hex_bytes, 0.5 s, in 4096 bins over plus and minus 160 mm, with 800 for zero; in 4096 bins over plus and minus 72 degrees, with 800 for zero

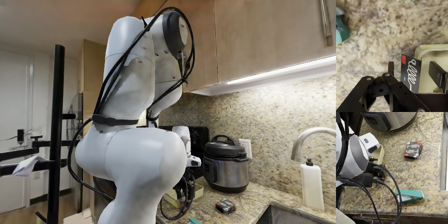R 57 375 643, 0 100 0, -58 0 82, 52. Camera 404, 0 -6 100, 100 4 0

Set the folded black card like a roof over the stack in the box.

8118015F47FD8007CD000
